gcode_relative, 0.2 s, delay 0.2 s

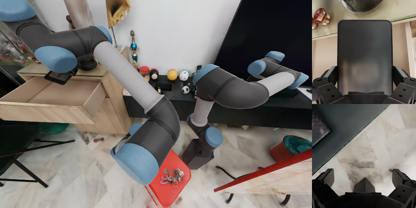R 333 -531 755, 2 -1 -100, -66 -75 -1, 85. L 100 602 1013, 40 39 -83, -1 -90 -43, 79. Camera -328 115 1277, 68 4 -73, 8 -100 1

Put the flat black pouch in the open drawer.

T2 G91 G1 X0.3 Y0.0 Z0.0 A0.0 B0.1 C0.0 S39.0
